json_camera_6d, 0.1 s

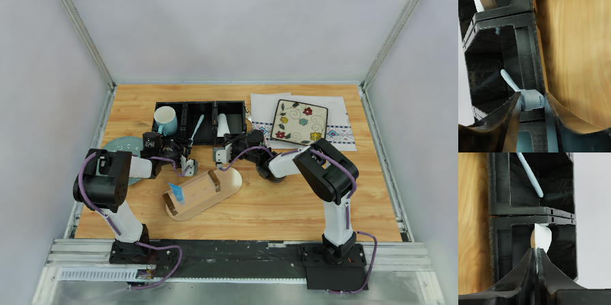R -12 -57 1034, -77 -32 55, -1 -86 -51, 1. L -149 -26 1057, 75 -21 63, -13 88 46, 25. Camera 952, -1 -50 -86
{"right": {"position": [-0.012, -0.057, 1.034], "rotation": [-0.638, 0.403, -0.656, -0.013, -0.857, -0.514], "gripper": 0.001}, "left": {"position": [-0.149, -0.026, 1.057], "rotation": [0.648, 0.426, -0.631, -0.133, 0.879, 0.457], "gripper": 0.025}}

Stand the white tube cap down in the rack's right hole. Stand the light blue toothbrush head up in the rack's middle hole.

{"right": {"position": [-0.008, -0.060, 1.018], "rotation": [-0.633, 0.421, -0.650, -0.003, -0.841, -0.542], "gripper": 0.000}, "left": {"position": [-0.149, -0.026, 1.057], "rotation": [0.648, 0.426, -0.631, -0.133, 0.879, 0.457], "gripper": 0.000}}
